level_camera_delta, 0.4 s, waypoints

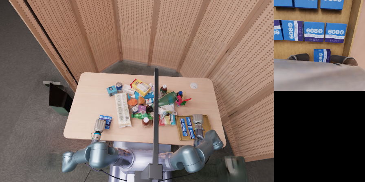R 527 1287 445, 0 100 1, -9 -1 100, 43, tips -28 92 115, -46 131 134, -46 75 91, -54 66 72, -70 68 55. L -288 1275 395, 3 98 21, 17 -21 96, 32, tips -5 93 118, 12 124 139, 18 75 88, 38 80 89, 57 85 83. Camera 1308, 0 86 51, 100 -1 0

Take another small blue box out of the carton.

R500504496499500500507t500500499i500499500r500500500 L500500500500500500480t500499501i500501500
